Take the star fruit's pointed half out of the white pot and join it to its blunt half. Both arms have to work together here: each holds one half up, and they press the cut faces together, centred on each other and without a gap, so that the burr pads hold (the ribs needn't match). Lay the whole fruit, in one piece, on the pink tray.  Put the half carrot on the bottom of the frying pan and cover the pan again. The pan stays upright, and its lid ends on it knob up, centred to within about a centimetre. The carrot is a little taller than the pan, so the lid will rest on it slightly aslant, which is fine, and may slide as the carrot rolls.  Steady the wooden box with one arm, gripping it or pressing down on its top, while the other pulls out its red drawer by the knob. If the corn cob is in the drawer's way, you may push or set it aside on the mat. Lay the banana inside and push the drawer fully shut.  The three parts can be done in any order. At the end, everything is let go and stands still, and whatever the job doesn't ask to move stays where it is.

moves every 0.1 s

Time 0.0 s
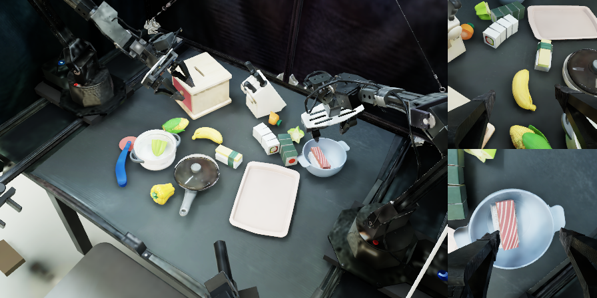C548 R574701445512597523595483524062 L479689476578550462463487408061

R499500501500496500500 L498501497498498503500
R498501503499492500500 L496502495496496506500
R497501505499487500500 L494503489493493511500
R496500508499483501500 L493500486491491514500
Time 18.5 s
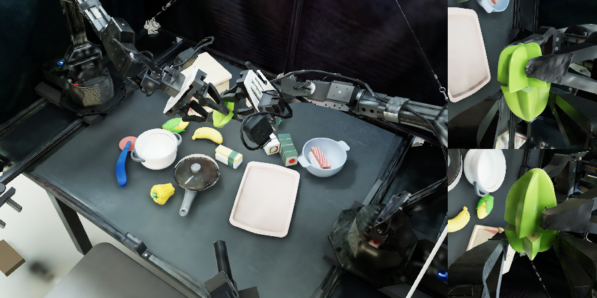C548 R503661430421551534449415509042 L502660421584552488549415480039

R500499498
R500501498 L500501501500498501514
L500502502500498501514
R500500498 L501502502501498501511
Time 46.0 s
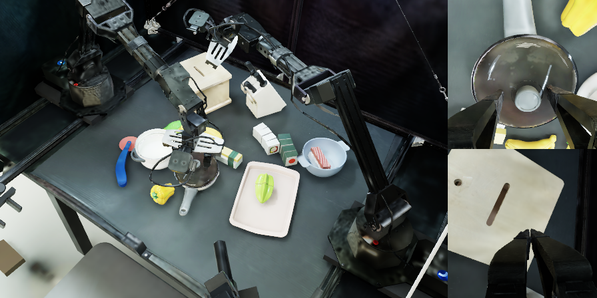C548 R496688513469584545545471585000 L485713427500600500403500523044

L500497500
L499498500
L500498501
L501498499
L501488499
L501478499
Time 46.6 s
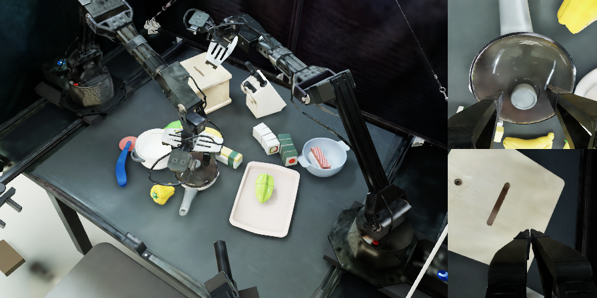C548 R496689513469584545545471585000 L485711428499600501403499523044

L499468507501502499500
L498463515502505497500
R499498500 L498466516501506496500
L493480525503508497500
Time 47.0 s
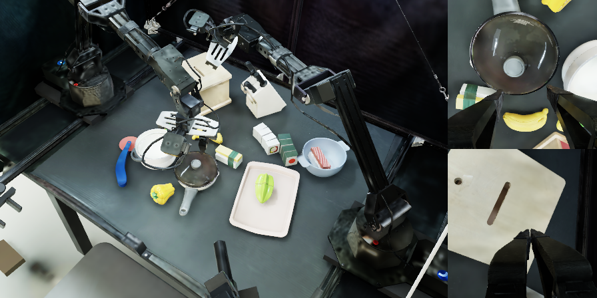C548 R496689513469584545544471585000 L483700433502600503404501529044

R500498501 L490491534505510497500
L490496540506511496500
R500498501 L490496541505511496500
R500498501 L491497541505511495500
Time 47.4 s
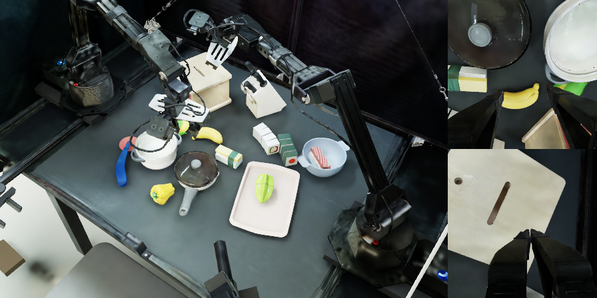C548 R496689513469584545544471585000 L479698446507599509409503542044

R500497501 L490498542506511496500
R499497500 L489498541506512496500
L489499541506512496500
L490500541506511496500
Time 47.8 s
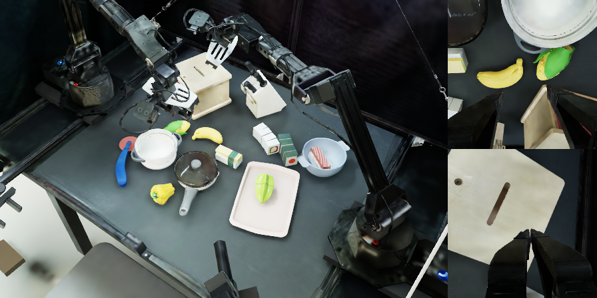C548 R496688513469584545545471585000 L474696460515598514417505556044

L490500542506511496500
L488501543507511497500
L489500542507511497500
L488501542507511497500
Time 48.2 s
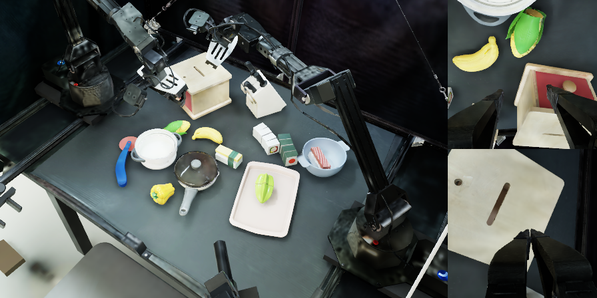C548 R496688513469584545545471585000 L470694474523596517426505567044

L489501541507511497500
L489502541507511497500
L490504539507510498500
L491505533506509498500
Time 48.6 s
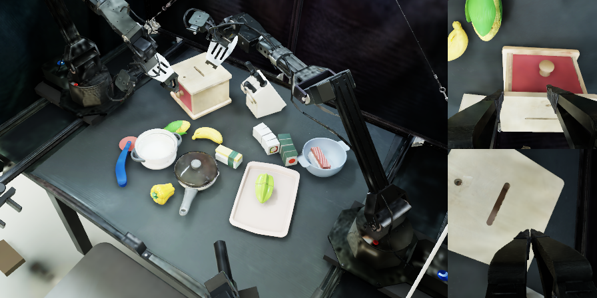C548 R496688513469584545545471585000 L466693487530593520436504577044

L494506528505507499500
L495507523504506500500
L496507519504504500500
L497506514503503501500
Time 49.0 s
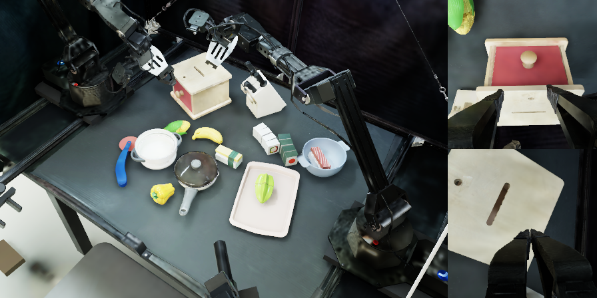C548 R496688513469584545545471585000 L464693495535591520442504581044

L499509509503502502500
L502512506
L502513505502501502500
L502513505502500503500
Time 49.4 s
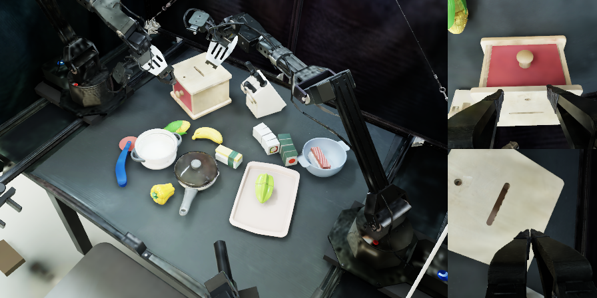C548 R496688513469584545545471585000 L464694496536591520443504582044

L502512504502500502500
L502513504502500503500
L501514505502500503500
L501511504502500503500
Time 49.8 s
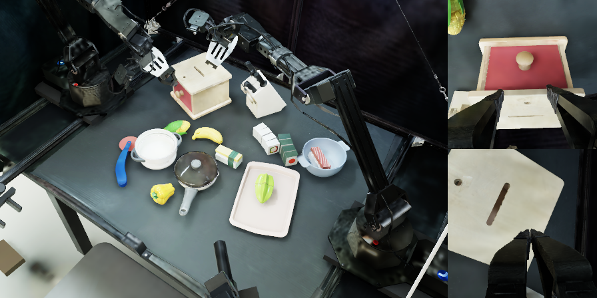C548 R496688513469584545545471585000 L465696497536591520443504582044

L500510504502500503500
L500508502502500503500
L499508502502500503500
L499508503502500503500
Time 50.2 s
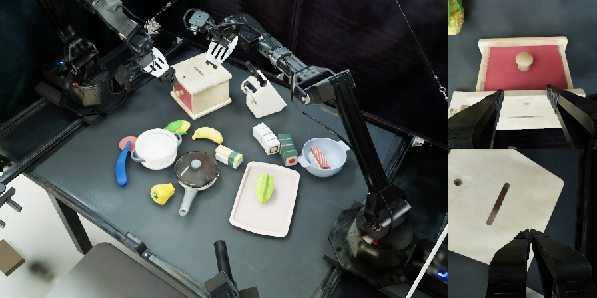C548 R496688513469584545545471585000 L465697497536591521443504582044

L500507502502500503500
L500505502
L500503501
hold
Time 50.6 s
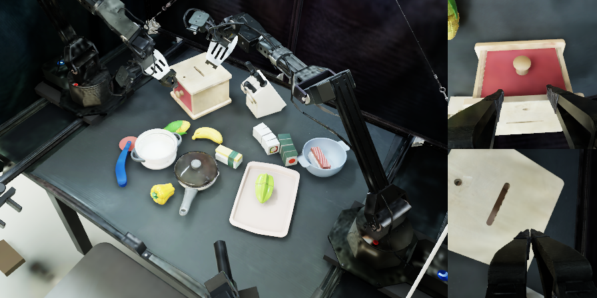C548 R496688513469584545545471585000 L465698498534591522443501582044

hold
hold
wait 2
R494508505 L499510499
R488517510 L498520498
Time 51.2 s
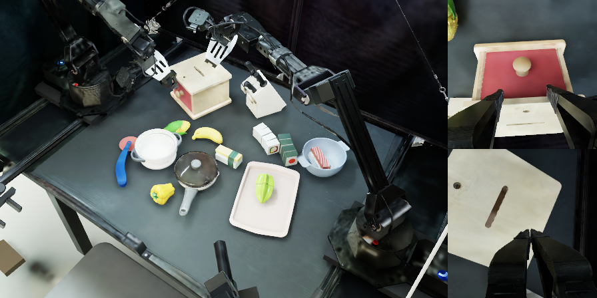C548 R495688514468583546545471584000 L465700498534591522443501582044

R487525510 L502531502
R487528506 L508537505
R490521502 L508529507
R494519499 L506523506
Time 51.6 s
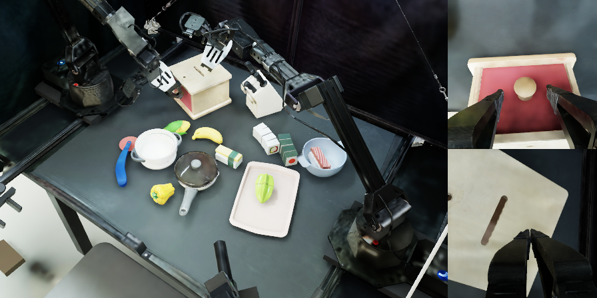C548 R492694517468583546545471584000 L468711499534591522443501582044

R497520497 L504519505
R500524495 L502513503
R501522494 L499506502
R500514495 L497503501
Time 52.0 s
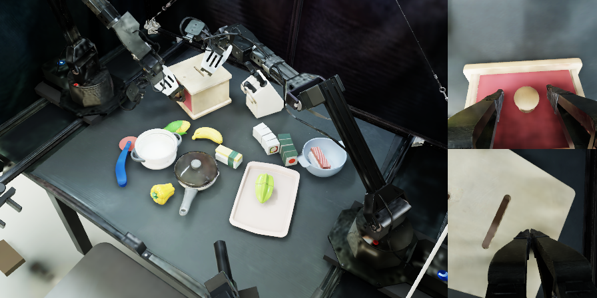C548 R492697517468582547545470584000 L470714500534591522444501583044

R500514495 L497502500
R500514495 L498501500
R500514495 L498502500
R500515495498499498500 L498501500500500500460
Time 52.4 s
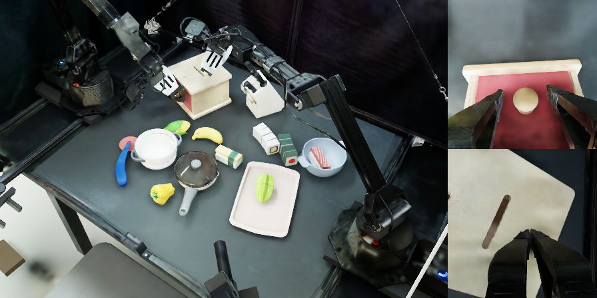C548 R492697517467582547545470584000 L469715500534591523443501582037

R500515495498499498500 L498500500500500500460
R500514495498499498500 L499500500500500500469
R501512496 L499500500500500500480
R500513495497499498500 L499500500500500500480
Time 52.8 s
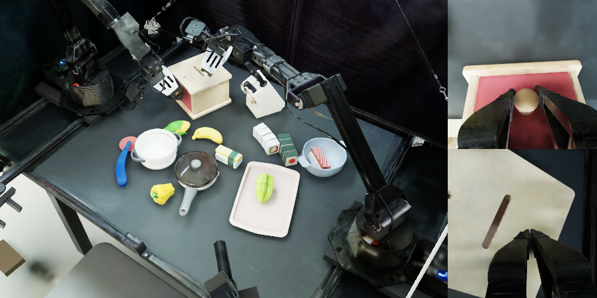C548 R492697517467581548546469584000 L469715500534591522443501582020

R500512495497499498500 L500500500500500500480
R500513495497499498500
R500514495497499498500
R500513495497499498500 L490500494
R499513495497499498500 L482500488
R500514495497499498500 L473499482
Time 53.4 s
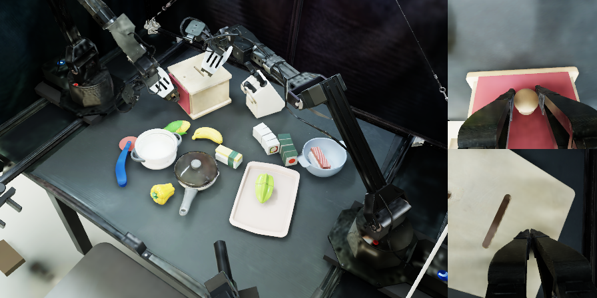C548 R492697517467581548546469584000 L465715498534591522443501582020

R500513496 L469499479
R499512496 L466500477
R499513496 L465500477
R500512496 L468500479
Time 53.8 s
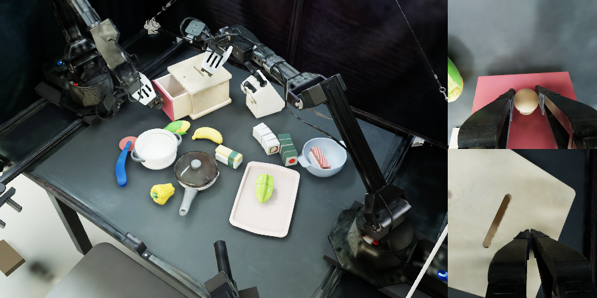C548 R492697517467582547545470584000 L453715490535591522444501583020

R499512496 L471500481
R499512496 L477500485
R499512496 L481500489
R499511496 L489500494
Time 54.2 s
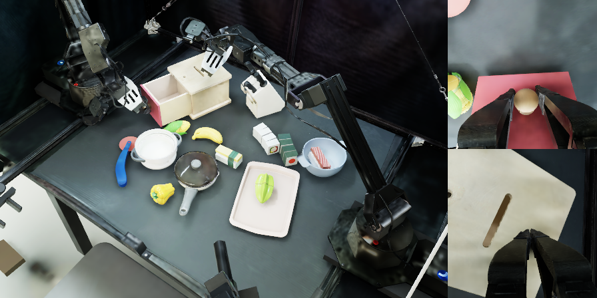C548 R492697517467582547545470584000 L445715485535591522444501583020

R499513496 L496500497
R499512496 L499500499500500500524
R499512496 L499500499500499500524
R501512497 L500500499500499500520
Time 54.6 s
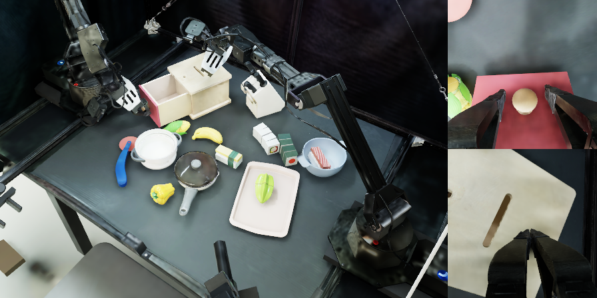C548 R492697517467582547545470584000 L445715485534591523443501582041

R500512497
R499512496
R499512496
R500512497
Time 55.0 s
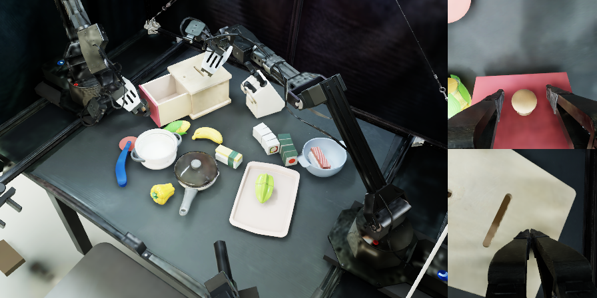C548 R492697517467582547545470584000 L444715485534591523443500582043

R499512497
R499511496
R498504499 L497488496
R496496501 L494477494
R502476499 L495464489498496499500
R508457497 L496458486496491498500
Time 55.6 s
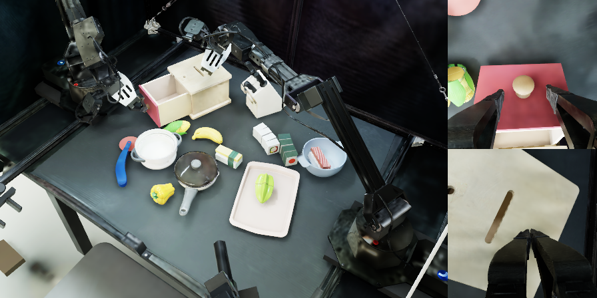C548 R493696516470585543544473586000 L442707483534591524440501580043

R516447496 L502469487495488497500
R522443497504500503500 L506483488495486497500
R528440498505501503500 L510492490495486497500
R523454503505502503500 L508495494497491498500
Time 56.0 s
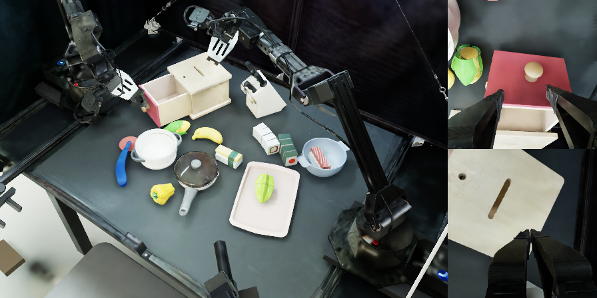C548 R498685512470586542543473586000 L443701479533591524429507570043

R524457502504502503500 L509497495497490498500
R525456498504501502500 L511497493496487497500
R528449496504501502500 L513497493495485496500
R527452498504501502500 L516497491494482495500
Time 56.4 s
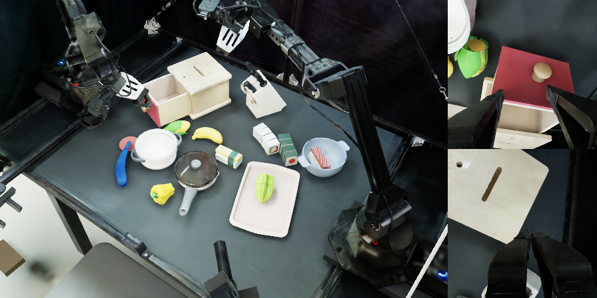C548 R504675510470586542543473586000 L446701477532591525419512558043

R525458499504501502500 L517498489493480495500
R517468501504501503500 L519497489493479495500
R510476502504501502500 L520497489492478495500
R506482503504501502500 L520498489493478494500
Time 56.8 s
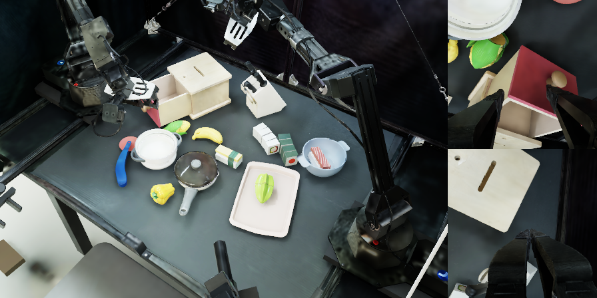C548 R508671509469585542543473586000 L452701474530592526408521534043

R505483504504501502500 L520498488492478494500
R505481505504501502500 L520497489492478494500
R505480504504501502500 L521497490492478494500
R506483505504501502500 L521497490492478494500
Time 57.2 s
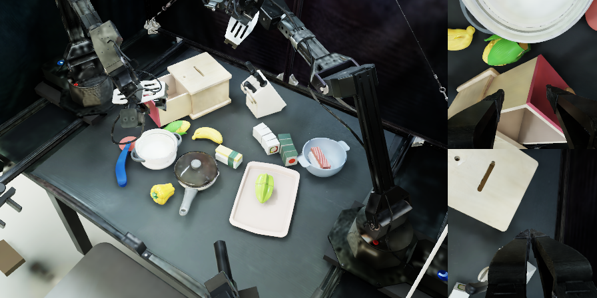C548 R509669509469585543544472586000 L457702470529592527404528506043

R503487504503501502500 L520497491492478495500
R502494503 L521496491492478495500
R500498501 L521496492493478494500
L521496493493478494500
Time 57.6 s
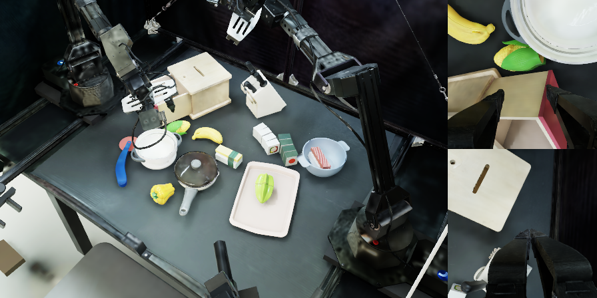C548 R510666510468584545545471585000 L463702467526593527408533478043

L522495493492478494500
L522496495492478494500
L523496495492478494500
L523496496493478494500
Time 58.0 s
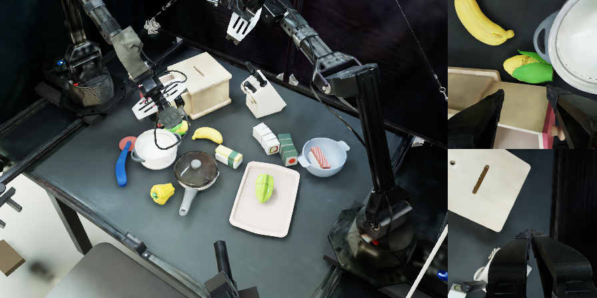C548 R510666510468583545545471585000 L469703465524593527420535451043

L523495497493478493500
L523495499492478494500
L523495500492478494500
L524495500492477494500
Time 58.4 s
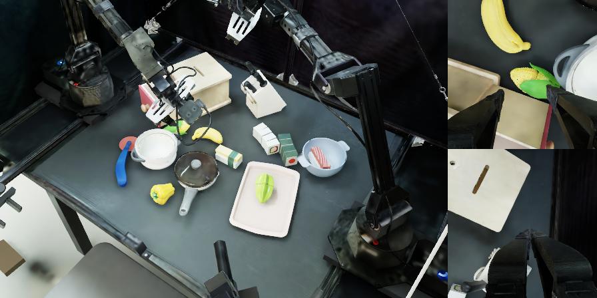C548 R510666510468583545545471585000 L475703465522594526438534429043

L525494500492477493500
L525495500492478493500
L525495501493479493500
L524496502493480494500
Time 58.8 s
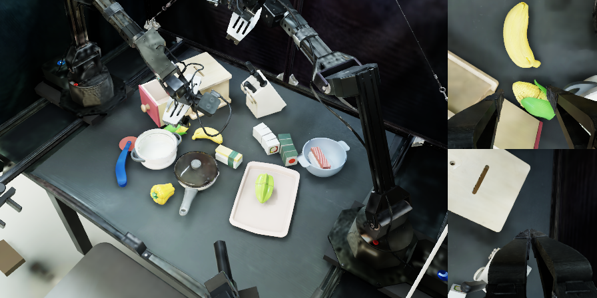C548 R510666510468583545545471585000 L482704465521595524462531413043

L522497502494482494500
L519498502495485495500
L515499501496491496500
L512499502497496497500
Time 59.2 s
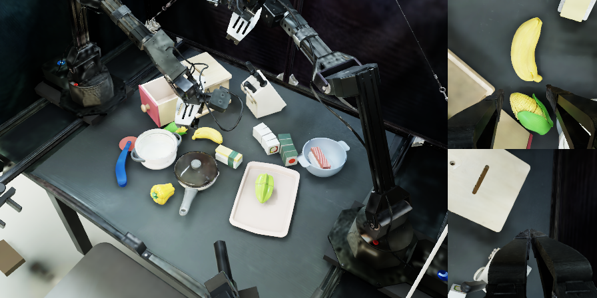C548 R510666510468583545545471585000 L486706465520595524476528407043

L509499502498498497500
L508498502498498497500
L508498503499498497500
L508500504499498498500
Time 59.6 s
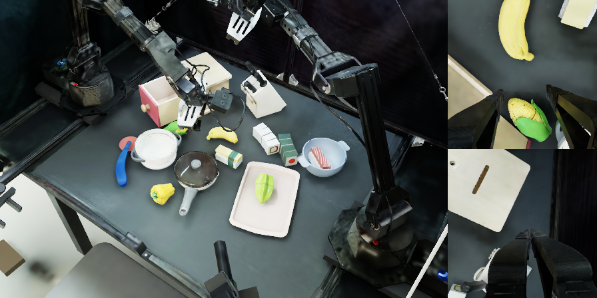C548 R510666510468583545545471585000 L487707465521595523478527406043

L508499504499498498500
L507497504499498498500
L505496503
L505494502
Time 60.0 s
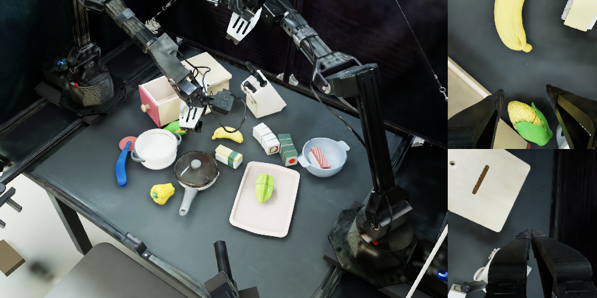C548 R510666510468583545545471585000 L488709465520595523479527406043

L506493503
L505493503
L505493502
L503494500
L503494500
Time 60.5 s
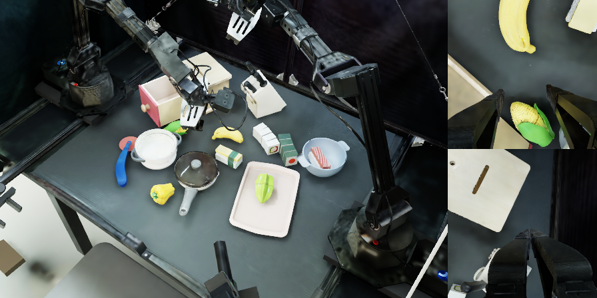C548 R510666510468583545545471585000 L489708466521595523480527406043

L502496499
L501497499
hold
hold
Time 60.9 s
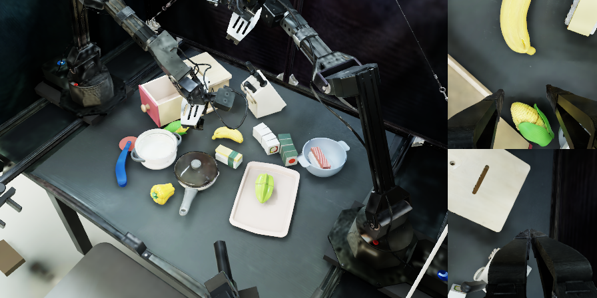C548 R510666510468583545545471585000 L489707466522595523480527406043

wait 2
L510501500500499500500
L521503500500498500500
L530510502500496500500
L535515504501495501500
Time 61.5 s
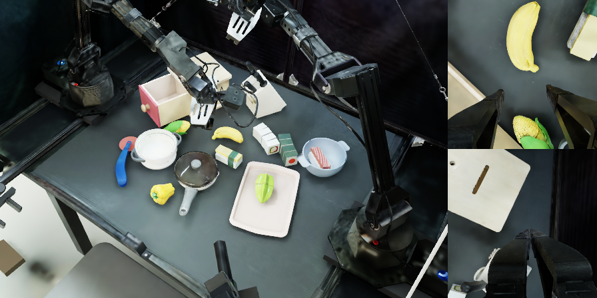C548 R510666510468583545545471585000 L497707466523595522484526405043

L534517503501495502500
L526527506501497502500
L516537508
L509532507
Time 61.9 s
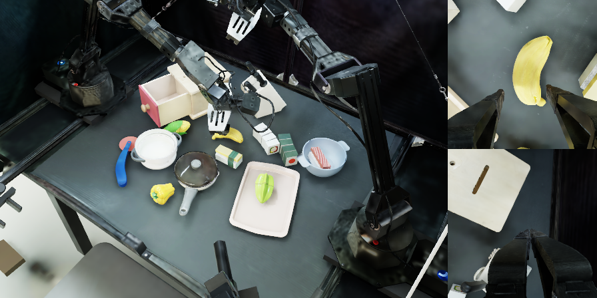C548 R510666510468583545545471585000 L506715468521595524488527404043

L505525505
L502523505
L500518504
L498512502
